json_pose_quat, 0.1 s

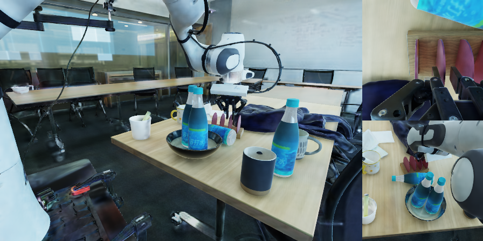R 771 114 90, 23 11 -97, -43 90 0, 22. Camera 91 -380 325, 60 74 -30, 78 -62 0
{"arm": {"position": [0.771, 0.114, 0.090], "rotation": [0.124, -0.217, 0.968, 0.029], "gripper": 0.022}}

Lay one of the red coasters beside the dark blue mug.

{"arm": {"position": [0.775, 0.114, 0.082], "rotation": [0.126, -0.217, 0.968, 0.029]}}
